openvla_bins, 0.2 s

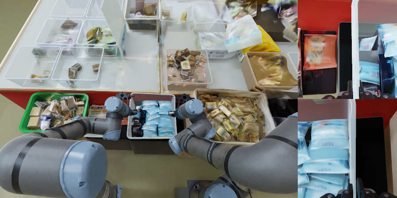R 168 105 1032, -14 23 96, 99 9 12, 11. L -122 96 1027, 13 23 96, 99 -4 -12, 11. Camera 999, 1 -48 -88

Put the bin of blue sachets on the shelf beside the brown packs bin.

122 124 121 128 128 128 0 122 124 121 128 128 128 0
